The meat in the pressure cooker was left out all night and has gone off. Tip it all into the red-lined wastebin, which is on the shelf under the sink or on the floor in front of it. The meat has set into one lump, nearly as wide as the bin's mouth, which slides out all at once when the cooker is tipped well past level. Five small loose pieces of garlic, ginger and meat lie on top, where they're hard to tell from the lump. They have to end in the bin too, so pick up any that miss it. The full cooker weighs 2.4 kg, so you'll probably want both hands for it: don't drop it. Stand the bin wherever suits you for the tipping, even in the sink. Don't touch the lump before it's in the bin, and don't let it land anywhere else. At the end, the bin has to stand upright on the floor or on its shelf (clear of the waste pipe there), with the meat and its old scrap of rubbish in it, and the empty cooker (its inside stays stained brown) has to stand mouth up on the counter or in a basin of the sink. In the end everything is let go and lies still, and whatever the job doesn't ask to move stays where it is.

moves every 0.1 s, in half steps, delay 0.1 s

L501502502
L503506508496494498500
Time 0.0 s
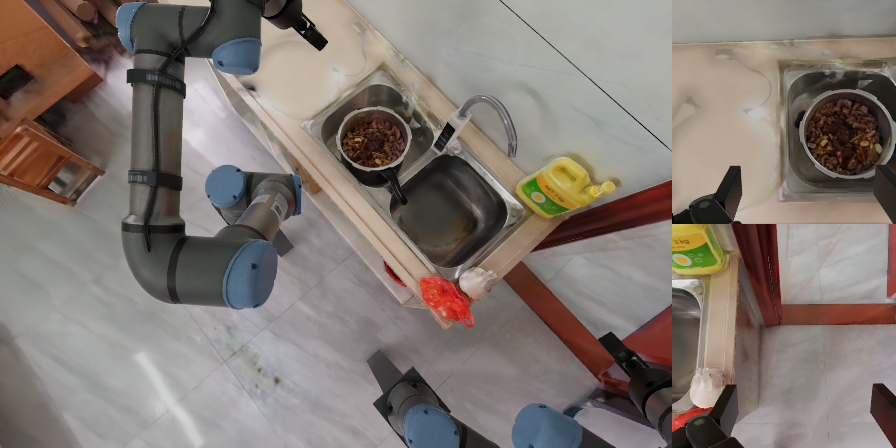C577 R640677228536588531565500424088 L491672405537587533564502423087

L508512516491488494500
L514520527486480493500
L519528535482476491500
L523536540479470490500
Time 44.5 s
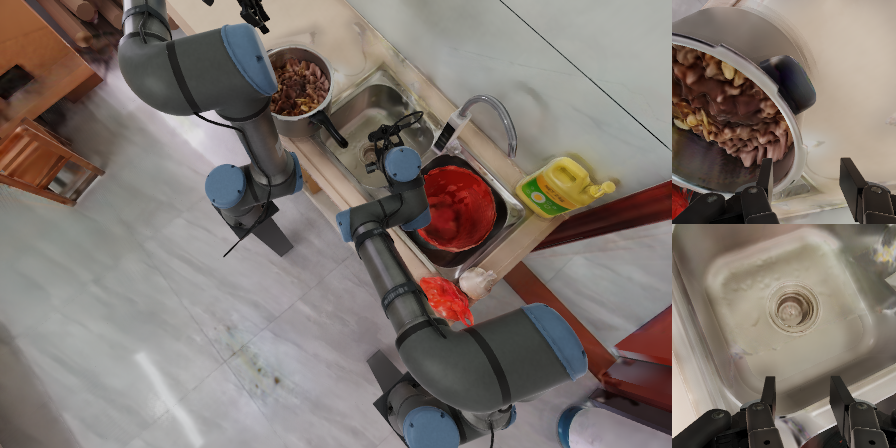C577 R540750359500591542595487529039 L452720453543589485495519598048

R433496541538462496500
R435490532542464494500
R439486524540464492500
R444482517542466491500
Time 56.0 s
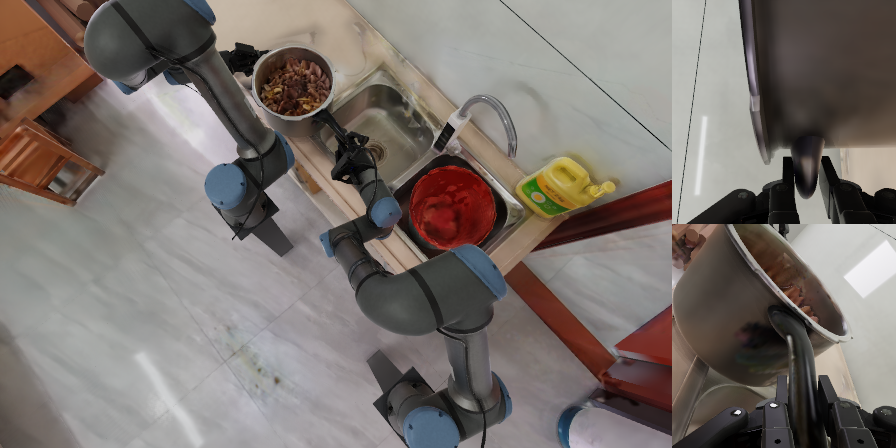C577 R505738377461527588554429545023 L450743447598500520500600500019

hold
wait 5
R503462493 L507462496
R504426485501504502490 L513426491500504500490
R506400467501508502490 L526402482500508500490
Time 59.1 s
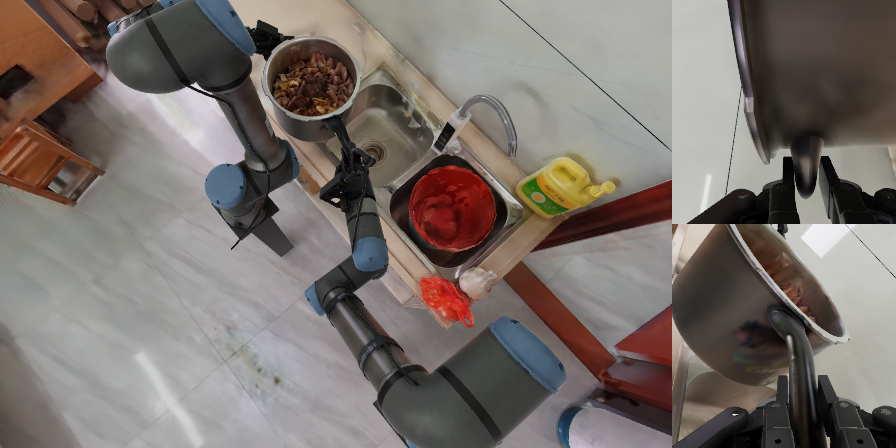C577 R510705350486528595564429530022 L475712432600500494500600499019

R504484473498508501490 L530488480498510501490
R502486474498508501490 L528488481499508498490
R502488474498508501490 L528490481497508499490
R503488476498508501490 L530494480497508499490
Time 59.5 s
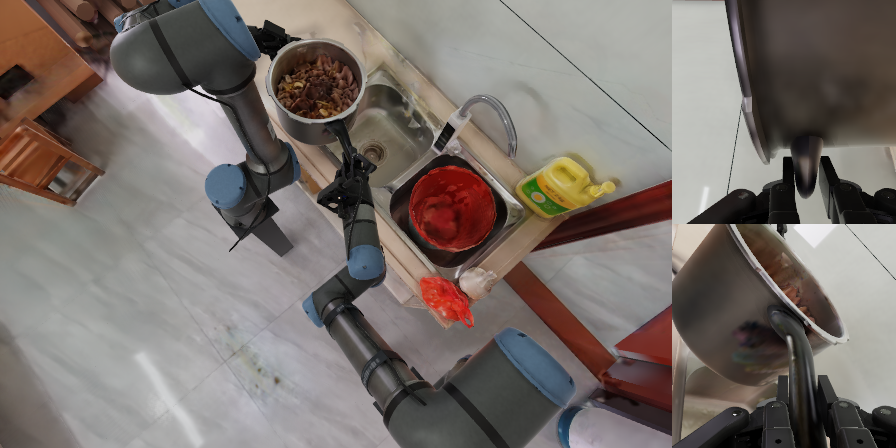C577 R511703345491529595566430528022 L480710429599500489500600498019

R503488476497508499490 L531494479496510501490
R503488476497508499490 L530496480497510499490
R503486476497508499490 L531496479496510501490
R503488476498508501490 L531496479496510501490
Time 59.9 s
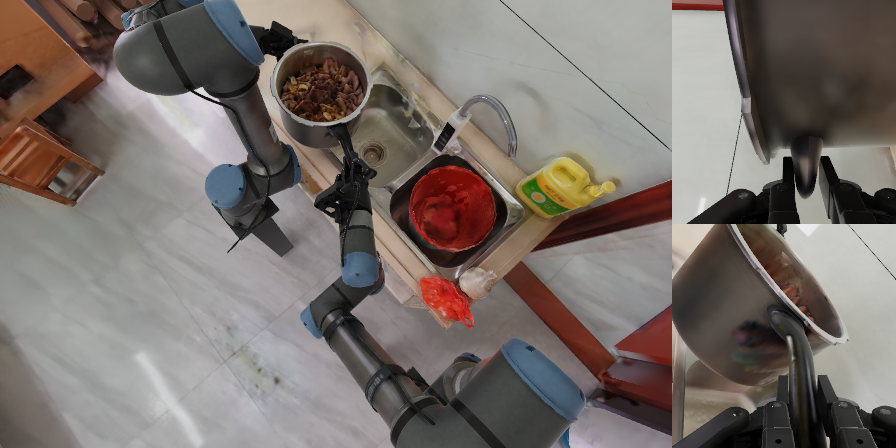C577 R511701341496531595567430525022 L485710426599500484500600496019

R503488476498508501490 L533496480496510501490
R503490476497508502490 L530496480497510499490
R503488479496508501490 L530498480497510499490
R503490479496508501490 L530500480496508501490
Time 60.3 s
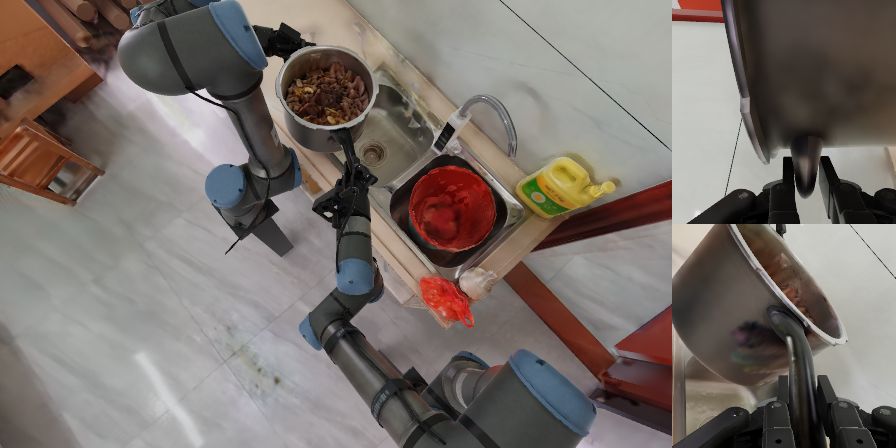C577 R512699337500532595568431523021 L489709424598500480499600495019

R504490481496508501490 L530502480494508502490
R505490479497508502490 L531502479494510502490
R504490481496508501490 L531502479496510501490
R505490479496508501490 L531502479496510501490
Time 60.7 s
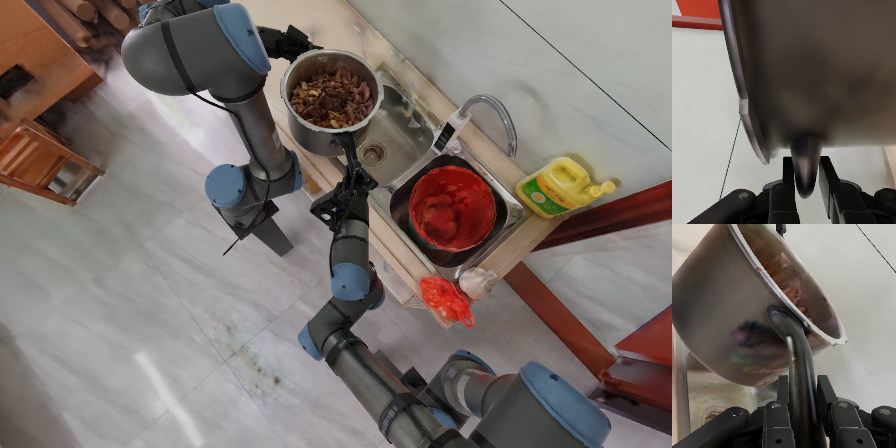C577 R513697334505535594570432521021 L495710421597500475498600492019

R504490481496508501490 L530502477494510499490
R505490479497506502490 L529502478493510500490
R504490481497508502490 L529502478493510500490
R505490482494508502490 L529502478494508502490
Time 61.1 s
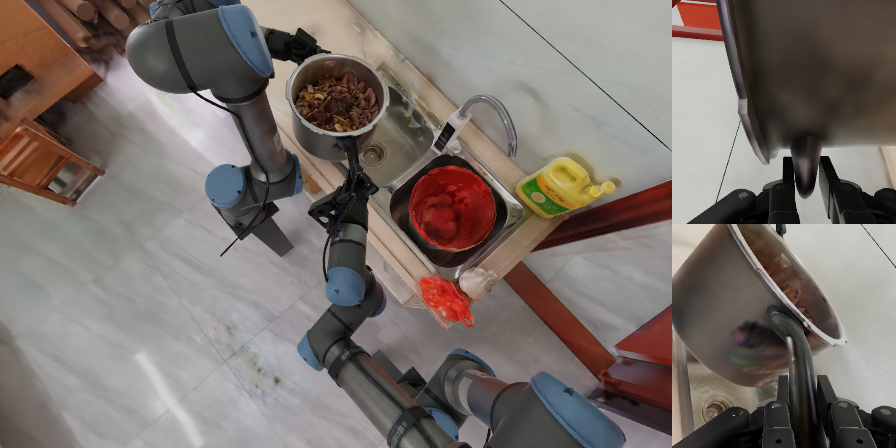C577 R514695330509537592571433520021 L500710418595499470498599489019

R503490483494508502490 L530504477494508502490
R506488484494508502490 L530506477494508502490
R505488482497508502490 L529506475494510502490
R505488482495508503490 L529506475494510502490
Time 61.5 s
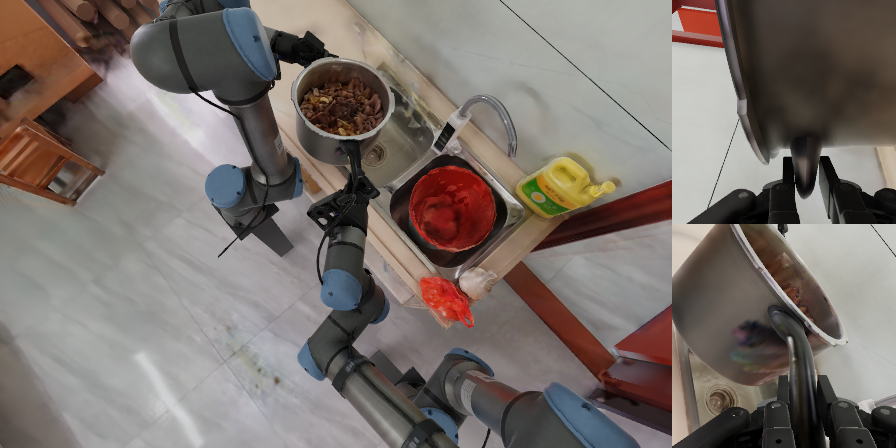C577 R515694327514541590573434519021 L505711415594499466496599486019

R503486483495508503490 L529504475494510502490
R504488485494508502490 L529504478494510502490
R504488485496508501490 L528504476494510502490
R505488487497508502490 L528506476492510503490
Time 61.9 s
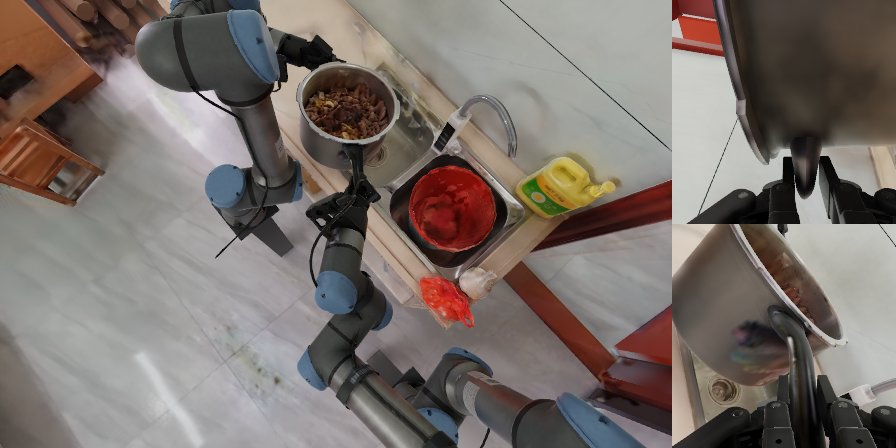C577 R516692324518544588574436517021 L510712411592499461494598484019

R504488485495508503490 L526506475492510503490
R505488487495508503490 L528506476492510503490
R506488484494508502490 L526504475494510502490
R507488486495508503490 L529506475494508502490
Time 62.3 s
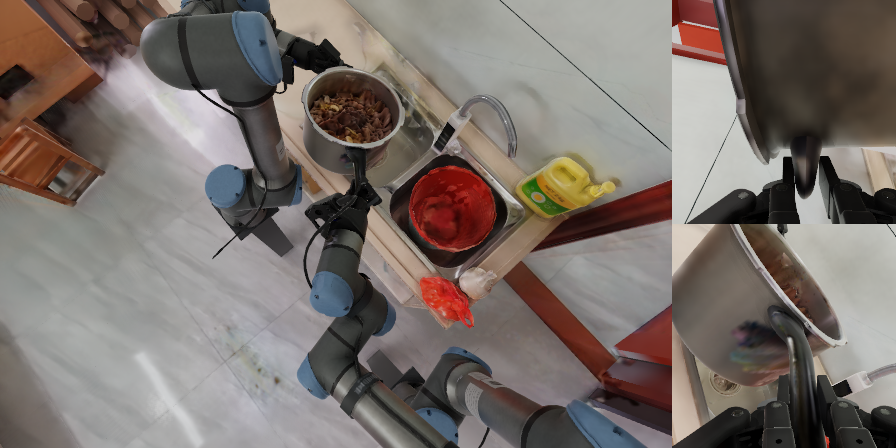C577 R517690321521547586576437516021 L515713408590499456492598480019

R505486487495508503490 L528506474494510502490
R505488487497508502490 L528506476492508503490
R504488488497508502490 L525506476492510503490
R505488487495508503490 L524506474492510503490
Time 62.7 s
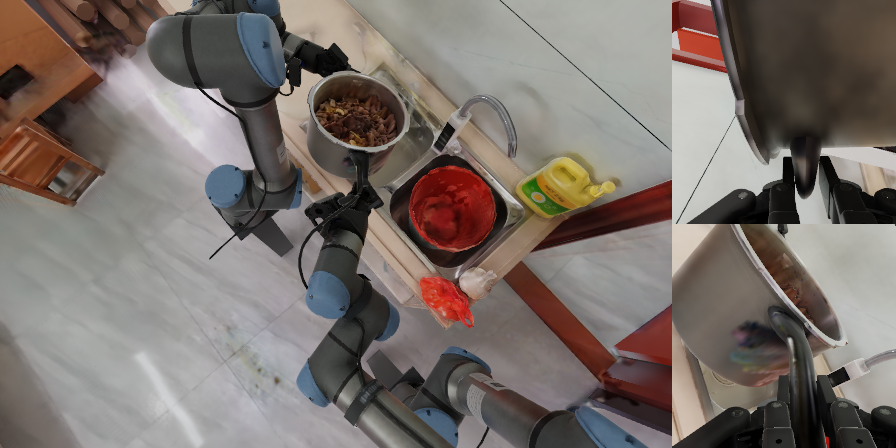C577 R517688319524550583578439514021 L520715405588498452489597477019

R507488488495508503490 L526508475492510503490
R507488488495508503490 L525506473495510503490
R507488488495508503490 L526506475495510503490
R507486488495508503490 L525506473495510503490
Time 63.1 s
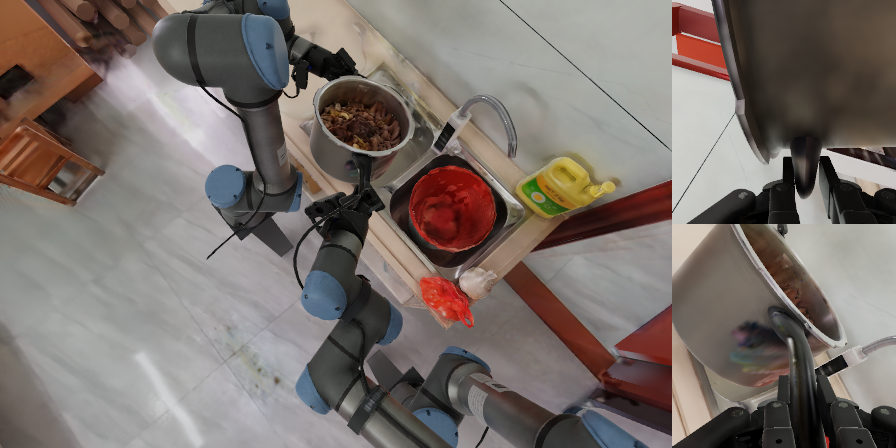C577 R518687316527553580579440513021 L524716402586498449487596474019

R507488486495508503490 L527506472492510503490
R507490488495508503490 L525506473492508503490
R507490488495508503490 L524506474492508503490
R506490491495508503490 L524506474493508504490
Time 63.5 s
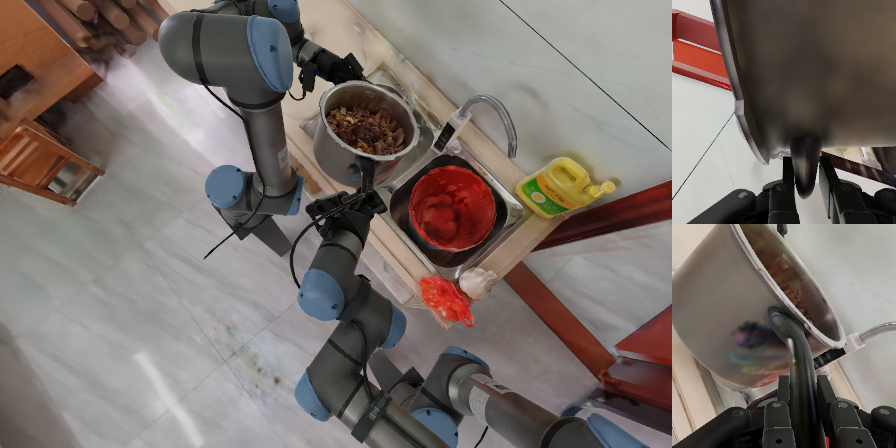C577 R520685314530557577581443511021 L529717397583498444484595472019

R508488490495508503490 L525506473493510504490
R508488490495508503490 L525506473493510504490
R509488489495508503490 L524506471492510503490
R509490489495508503490 L522506473493510504490
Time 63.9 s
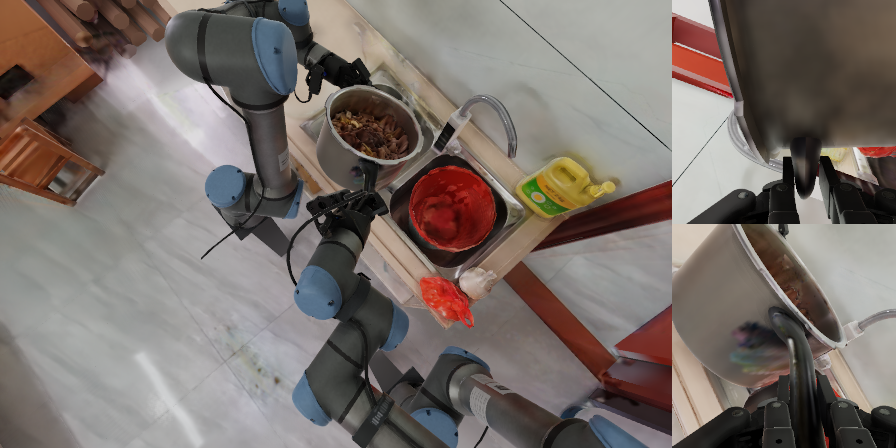C577 R520683312532560573583445509021 L533719394580498441480593470019

R509490489495510503490 L524506471493510504490
R508490490495510503490 L524506474493510504490
R509490492495510503490 L524506474492510503490
R509490492495508503490 L522506475493510504490
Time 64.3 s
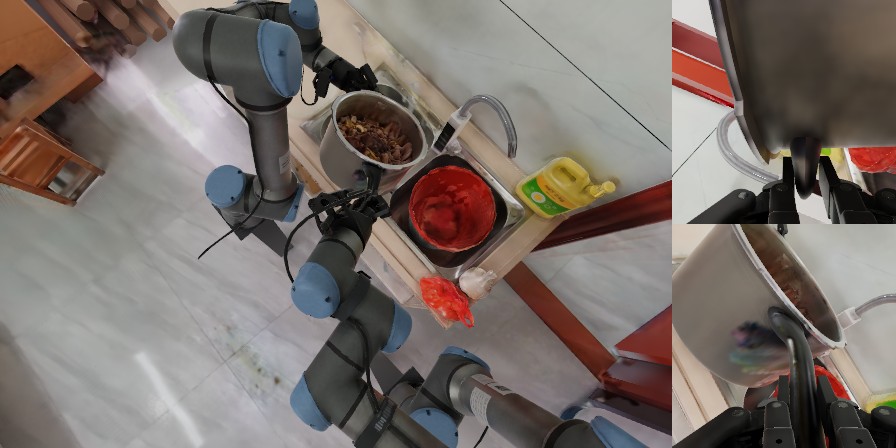C577 R522681310534563569585447506021 L537720389577497436476591467020

R509490492495508503490 L522508473493508504490
R509490492495508503490 L522508473493508504490
R509490492496508505490 L522508473493510504490
R509490492496508505490 L522506473493510504490
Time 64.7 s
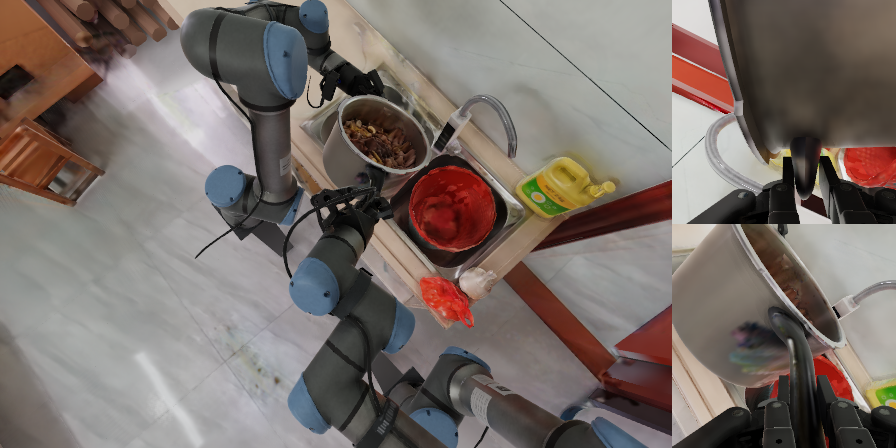C577 R523680308536566566586449504021 L541722385574497433472590465020

R510492490496510505490 L522506473495510506490
R510490490495510503490 L521506474493508504490
R512490492495510503490 L521506474493510504490
R510492493495508503490 L521508474495510503490
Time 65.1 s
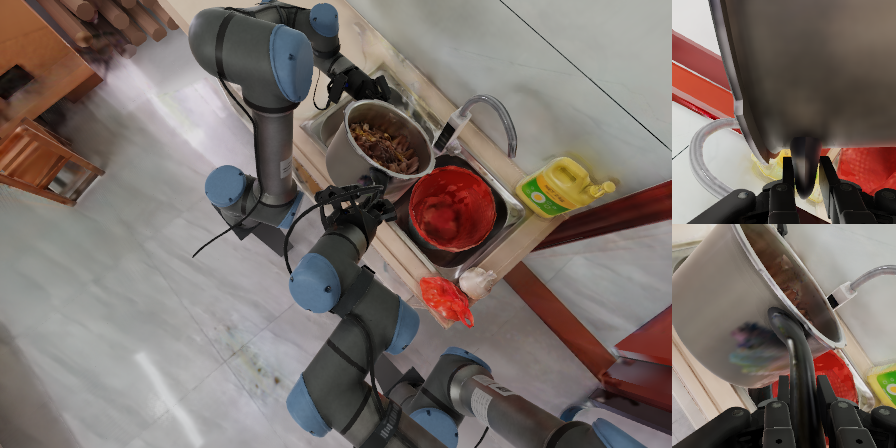C577 R524678306537570562588452501021 L545723381571497429468587464020

R510492493496508505490 L522508473496510505490
R510492493496508505490 L520508472495510506490
R510492493496510505490 L521506471495510506490
R512492492495510503490 L520506472495510506490
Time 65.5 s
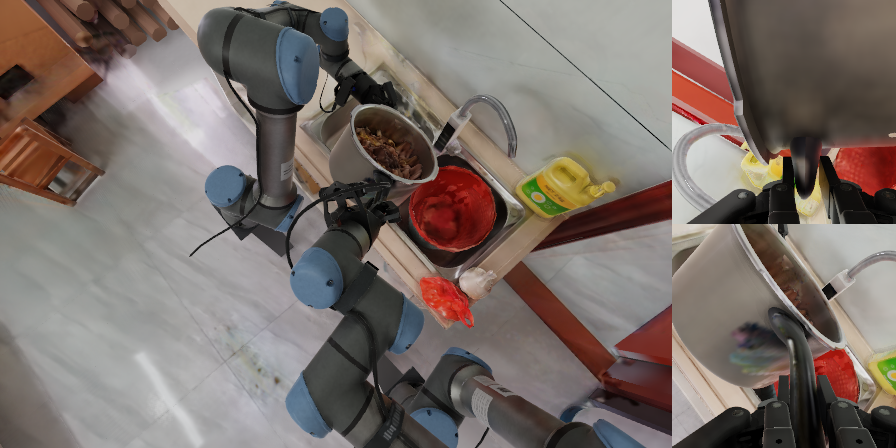C577 R526677304538573558589455498021 L549725377567497426463586463020

R510492490495510503490 L520506472495508506490
R510492493495508503490 L520508472493508504490
R510494493496508505490 L520508472493508504490
R511494495496508505490 L520508472495510506490
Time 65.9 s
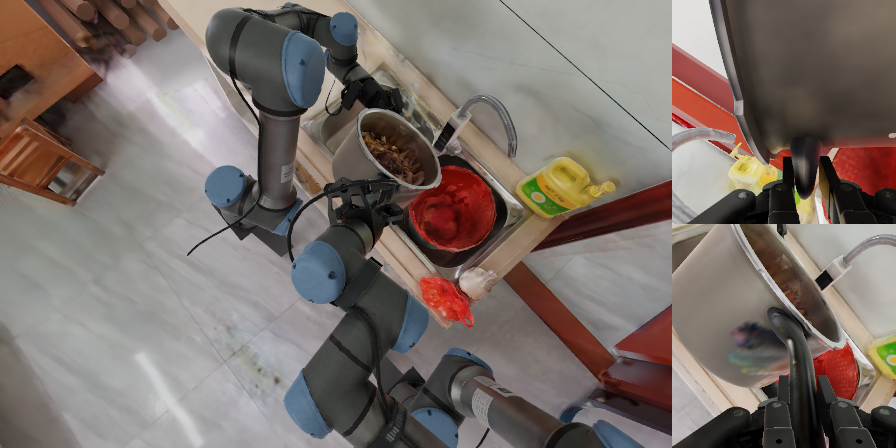C577 R527675303539575553590457495021 L553726373563496423459583462020

R512494492496510505490 L519506470495510506490
R512492492496510505490 L519508470495510506490
R512492492496510505490 L519508470495510506490
R513492494496510505490 L519508470495510506490
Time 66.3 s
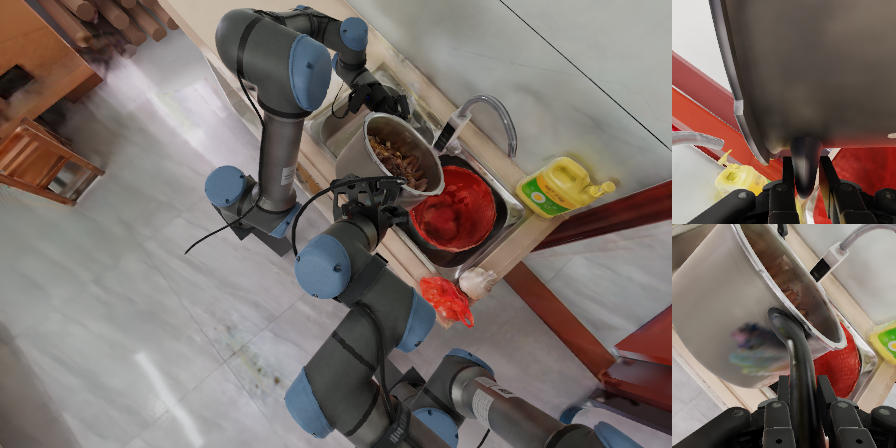C577 R529674301539578549591460491021 L556728368559496419454580462020

R513494494496510505490 L519508470496510505490
R511494495495508503490 L516506474496508505490
R513494494496508505490 L515506473495510506490
R513494494496508505490 L515508473495510506490
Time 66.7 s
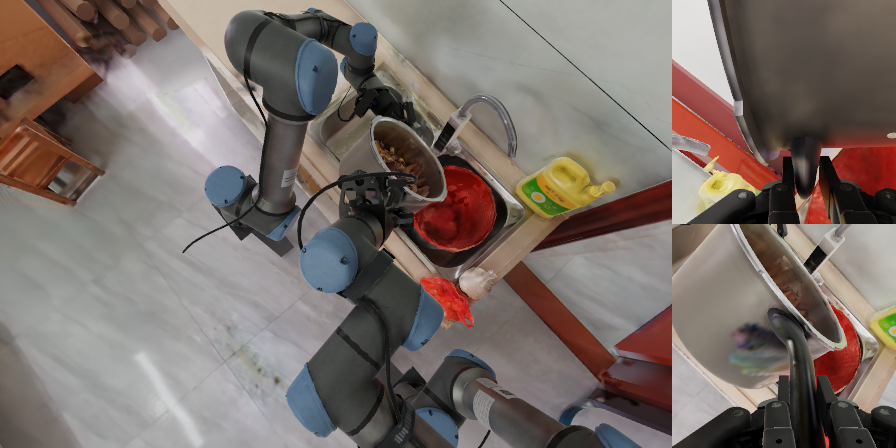C577 R530673300538581545592463487021 L560729364555496417450578463020

R514494493495510506490 L516510470496510508490
R514492493495510506490 L515508468496510508490
R515492494495510506490 L516508470496510508490
R514496493497510507490 L516508470495510506490
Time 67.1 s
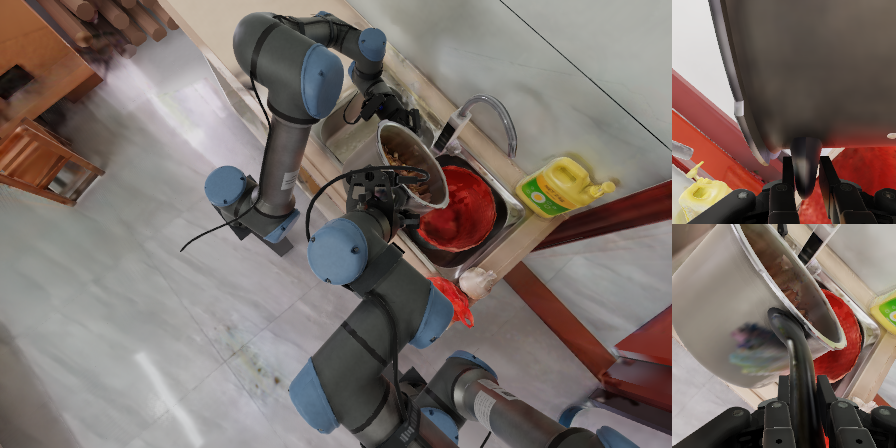C577 R532671298537584540593467484021 L563731359550496414444575464020

R514494493497510507490 L516508470494510509490
R511496495498508504490 L510506479496508505490
R515494497496508505490 L509506477496508508490
R515494497497508507490 L508508476496508508490
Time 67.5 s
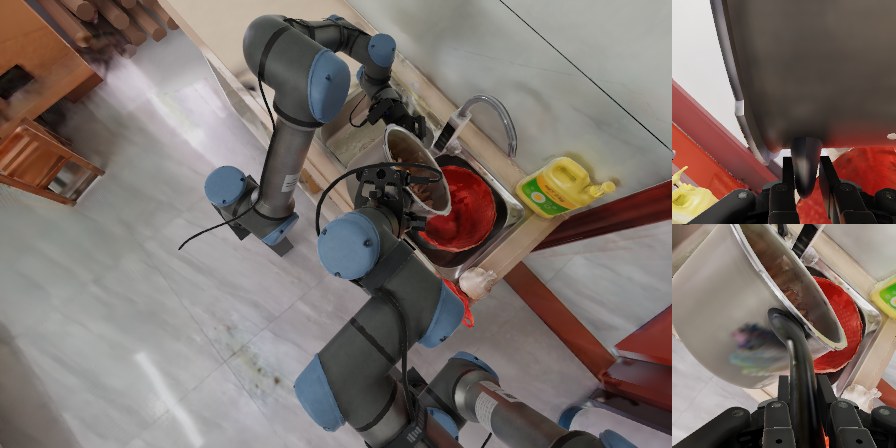C577 R534671297536586536593470480021 L565732355546495411440571465020

R520494494496510508490 L512512468495510511490
R520494494496510508490 L512510468494510509490
R520492494494510509490 L512510468494512509490
R520494494494510509490 L510510469494512509490
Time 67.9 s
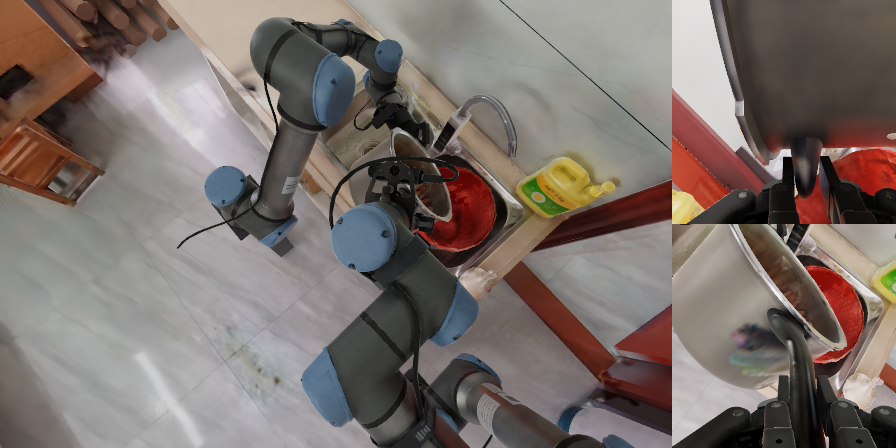C577 R537669296534588533593473476021 L567734350543495410435568466020

R514496495497508507490 L506508477496508508490
R517496496497506507490 L504510478497508509490
R522496497497508509490 L505512475495508511490
R528494495495510513490 L507514468493510514490
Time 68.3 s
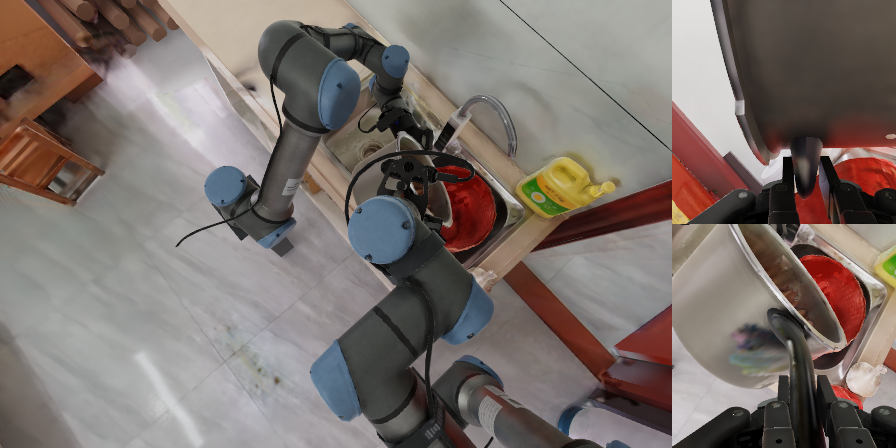C577 R540668294530591528593478472021 L569736346538495408429563468020

R527494496495510513490 L505514468493510514490
R527492496495510513490 L505512468493510514490
R518496498496506508490 L501508477497508509490
R522496500497506509490 L500510478495508511490
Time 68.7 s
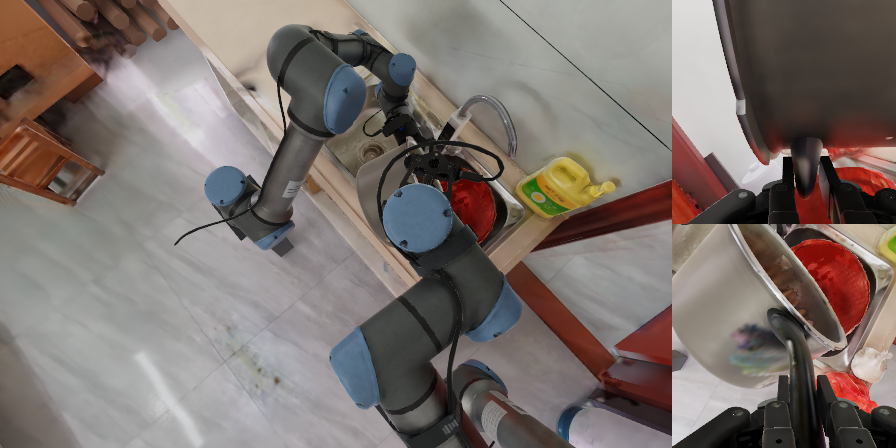C577 R544667293523594523593485467021 L570739341533494406422555469020

R525498498496506512490 L495512479495508513490
R535496498494508516490 L495516472494510519490
R533496499492508517490 L493516471494508519490
R526498499495506513490 L494514477496506515490
